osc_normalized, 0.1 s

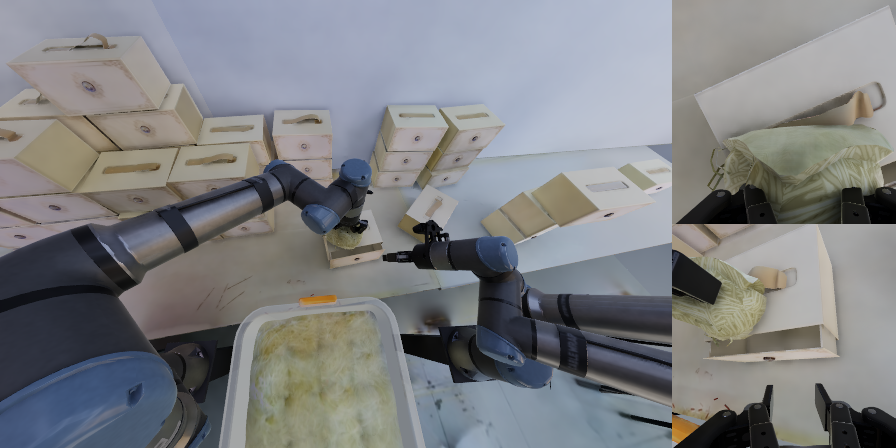R 299 -207 168, 28 48 -83, 15 -88 -46, 42. L 406 -58 158, 0 0 -100, -23 -97 0, 50. Camera 89 17 785, 49 -6 -87, -5 -100 4

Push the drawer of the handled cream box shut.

[0.000, 0.000, 0.000, 0.000, 0.000, 0.000, 0.04, 0.004, 0.001, -0.008, 0.000, 0.005, 0.009, 0.77]
